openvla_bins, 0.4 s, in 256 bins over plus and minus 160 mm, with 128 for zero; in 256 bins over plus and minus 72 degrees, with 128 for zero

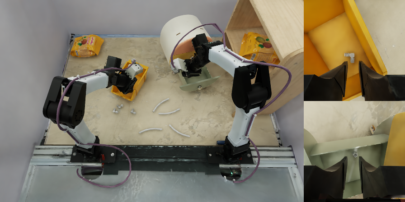R 185 -141 968, -44 29 85, -22 -95 21, 25. L -114 -70 980, 52 3 86, 60 70 -39, 27. Camera 879, -1 -46 -89

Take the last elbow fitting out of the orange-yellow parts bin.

128 128 128 128 128 128 72 127 132 139 125 127 127 73
